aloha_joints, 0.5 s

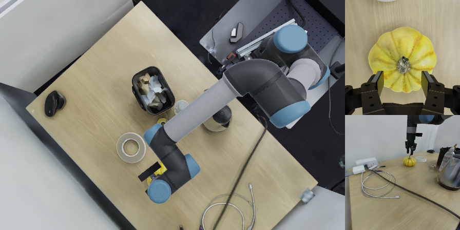R joints -188 -49 70 -112 -90 91, 757 32 124, 1 0 -100, -99 14 -1, 50. Camera 598 -60 1476, -5 -5 -100, -70 71 0
[-3.275, -0.855, 1.226, -1.949, -1.574, 1.580, 0.59]

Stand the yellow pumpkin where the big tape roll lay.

[-3.278, -0.829, 1.254, -1.995, -1.570, 1.577, 0.12]
